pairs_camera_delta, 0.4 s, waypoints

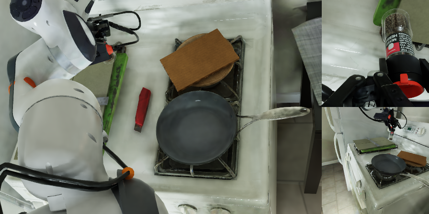R -175 -184 994, 20 0 98, -95 24 20, 41. Camera 901, -28 -47 -84

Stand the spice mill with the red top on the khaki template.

position x=-124 y=+109 z=-23 rotation rx=+0.0 ry=-3.1 rz=-4.7 grip=-41
